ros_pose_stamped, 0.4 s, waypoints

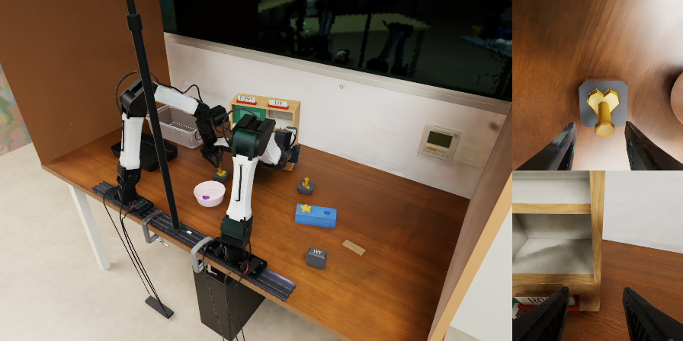R 502 -147 137, 90 26 -35, 27 -96 0, 52. L 336 91 78, 8 -27 -96, -94 -34 2, 45. Camera -598 -742 901, 67 47 -57, 57 -82 -1
right_pose: {position: {x: 0.5021, y: -0.1467, z: 0.1370}, orientation: {x: -0.812, y: -0.115, z: -0.567, w: 0.077}}
right_gripper: {position: 0.0520}
left_pose: {position: {x: 0.3362, y: 0.0913, z: 0.0778}, orientation: {x: 0.811, y: -0.567, z: 0.112, w: 0.089}}
left_gripper: {position: 0.0451}

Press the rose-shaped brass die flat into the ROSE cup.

right_pose: {position: {x: 0.5022, y: -0.1467, z: 0.1371}, orientation: {x: -0.812, y: -0.115, z: -0.567, w: 0.078}}
right_gripper: {position: 0.0514}
left_pose: {position: {x: 0.3297, y: 0.0906, z: 0.0585}, orientation: {x: 0.813, y: -0.566, z: 0.102, w: 0.091}}
left_gripper: {position: 0.0439}
